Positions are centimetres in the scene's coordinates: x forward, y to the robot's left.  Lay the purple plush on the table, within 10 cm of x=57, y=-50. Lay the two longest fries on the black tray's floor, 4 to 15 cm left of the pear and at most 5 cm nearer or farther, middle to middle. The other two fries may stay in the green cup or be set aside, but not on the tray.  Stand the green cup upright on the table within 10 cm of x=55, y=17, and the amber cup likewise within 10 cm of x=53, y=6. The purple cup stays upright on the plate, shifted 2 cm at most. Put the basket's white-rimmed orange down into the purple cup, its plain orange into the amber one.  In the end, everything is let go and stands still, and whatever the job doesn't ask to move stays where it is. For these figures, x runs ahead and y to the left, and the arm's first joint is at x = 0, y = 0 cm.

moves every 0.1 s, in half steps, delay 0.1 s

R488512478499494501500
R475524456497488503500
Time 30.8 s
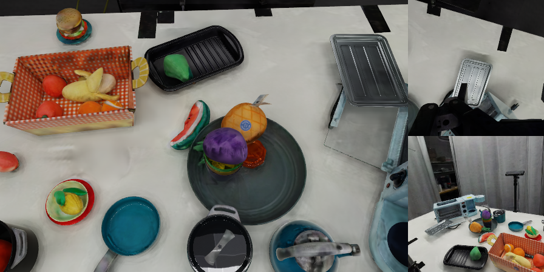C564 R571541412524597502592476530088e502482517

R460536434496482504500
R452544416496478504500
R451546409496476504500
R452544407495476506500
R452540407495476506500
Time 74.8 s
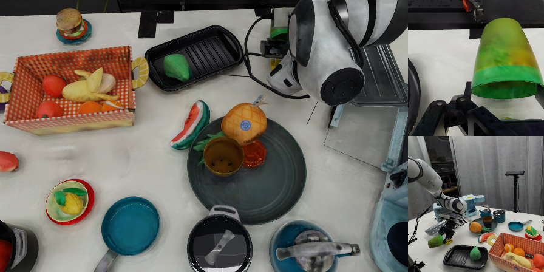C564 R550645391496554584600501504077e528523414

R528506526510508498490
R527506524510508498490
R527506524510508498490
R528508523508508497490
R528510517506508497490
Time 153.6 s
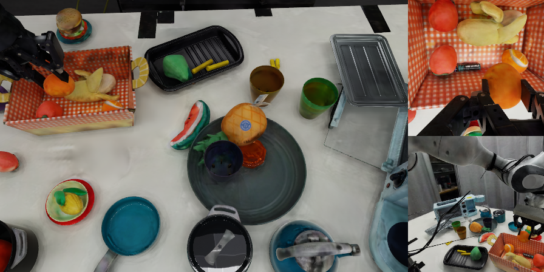C564 R427618335525597502596475514041e477512426

R499500504
hold
R498498496
R500500494
R500502494
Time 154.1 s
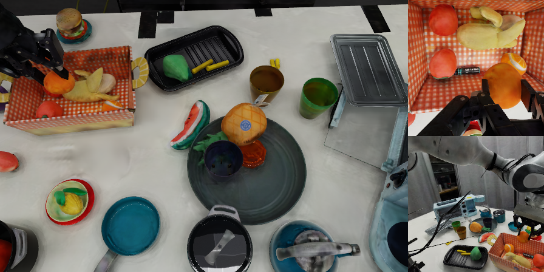C564 R427617336526597504595474515041e476512426

R500504494
R500504497
R499504499
hold
hold
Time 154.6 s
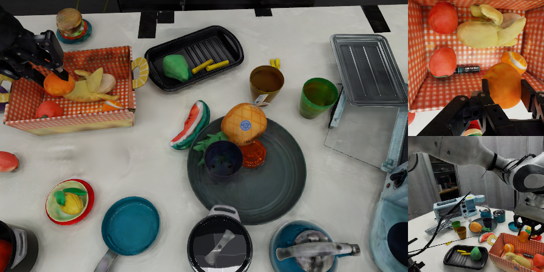C564 R427618336526597504595474515041e476512426

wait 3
R526486505
R550474508
R577466514
R596460520
R606464529500500503490
R608468534499500507490
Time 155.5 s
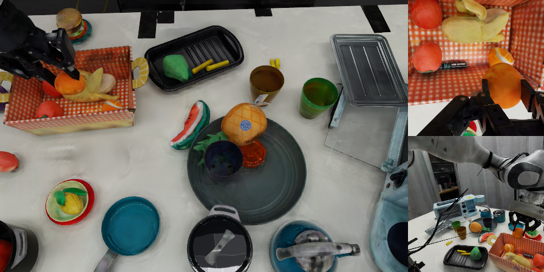C564 R437614335527596505595473515041e480508427

R606480535496500510490
R605488537496500510490
R605496539495502512490
R602498539495502512490
R601500541495502512490
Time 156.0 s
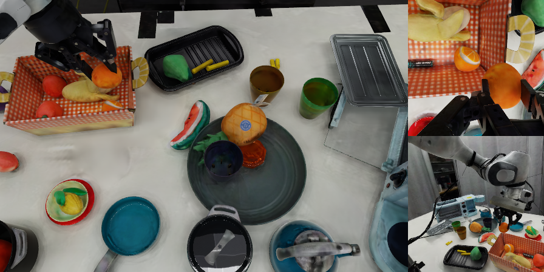C564 R455612337523597505596477515041e489499432

R599498540495502512490
R598498541495502512490
R597498540493502510490
R597498540493502510490
R595498538492502512490
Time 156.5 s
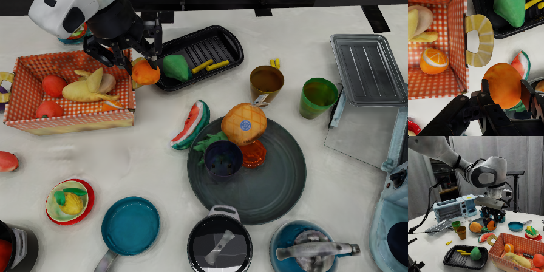C564 R474613340518598505597482516041e497493437

R595498538492502512490
R595498538492502512490
R595498538493502510490
R594498537493502510490
R592498536493502510490
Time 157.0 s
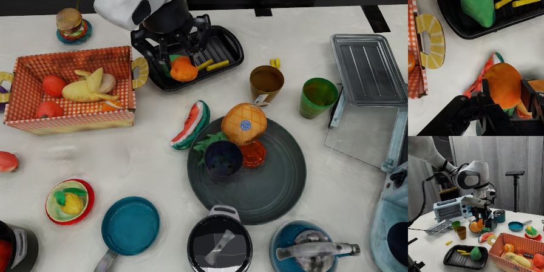C564 R492614343512599504598487516041e503489442

R589498536493500510490
R589498536493500510490
R588498534493502510490
R589498533493502510490
R589498533492502509490
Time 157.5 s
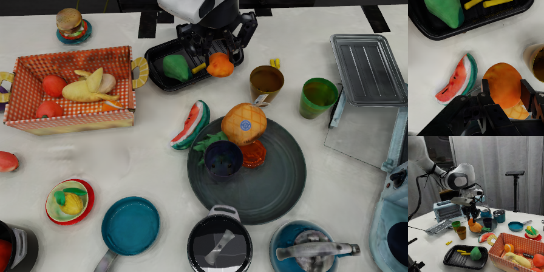C564 R510614345507600504598493516041e508487445

R589502533492502509490
R589504533492500509490
R585512532492500509490
R583520530493500507490
R569540528493502505490
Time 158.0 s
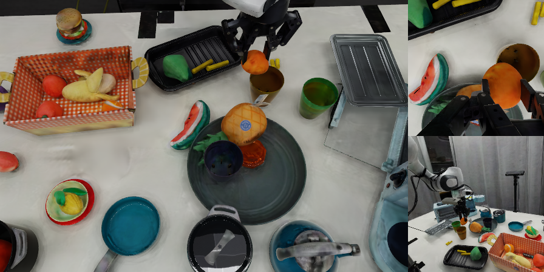C564 R528616348501600503599499516041e513486446

R555556523493502502490
R530554517
R513560512
R503558508
R502554507
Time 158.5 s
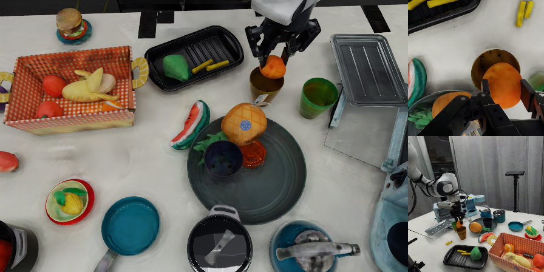C564 R535624351500600502599499516041e516488443

R502540507
R500534506
R500528506
R500526506e515506495
R500526506e515506495
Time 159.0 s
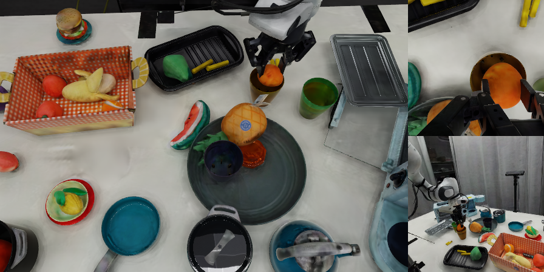C564 R535630351500600502599500515041e517490440

R500526506
R502526507
R500526506
R499520507
R499514504
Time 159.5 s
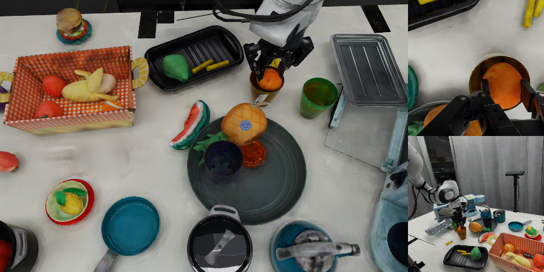C564 R535634351499600502599500516041e518492438

R500508506
R500504506
R500504506496500499514
R500504506496502499512
R500504506497502497512
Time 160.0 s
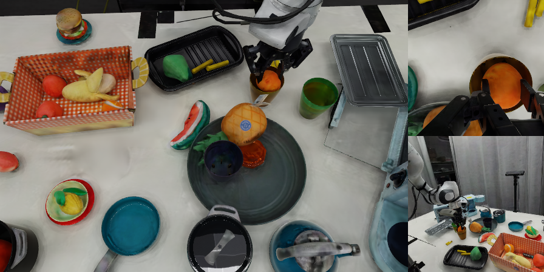C564 R535635350499600501599501516046e518492438

R500504508499500499506
R499500507
R499498504
R500496503
R500496503
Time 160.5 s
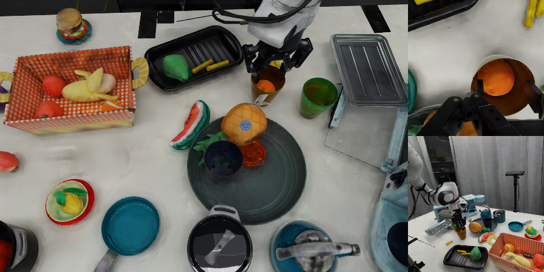C564 R535635351500600500599500515053e519492438

R500496503
R500496503
R500496503
R500496503
R499496501
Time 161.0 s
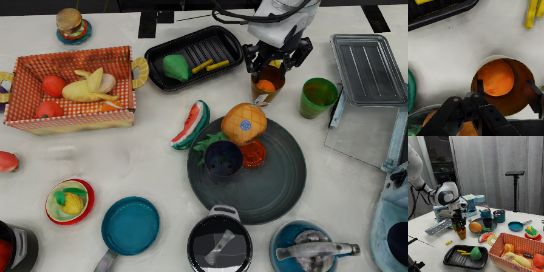C564 R535635351500600500599500516053e519492438

hold
hold
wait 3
R497474500
R497446500
R480426498500500497500
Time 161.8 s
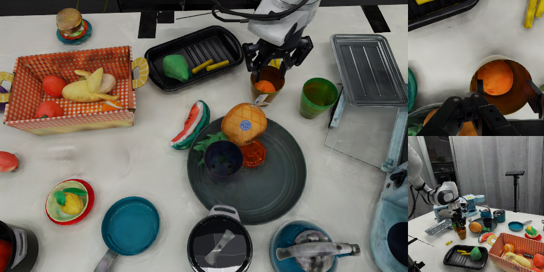C564 R535633351500600499599500516053e518490440

R462416500503500494500
R436432499502500491500
R416452499504500490500
R407474498504500487500
R405488497504500487500
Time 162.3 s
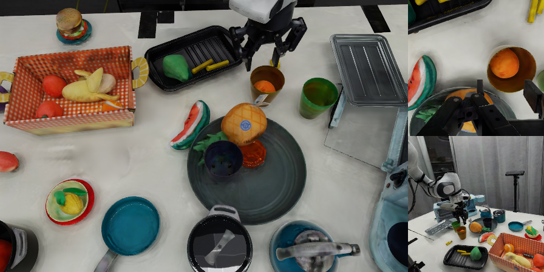C564 R525621349505600498599495516053e513486445

R406492496504500487500
R411492494504500487500
R413490491502500486500
R414488487502498486500
R413486483502498486512
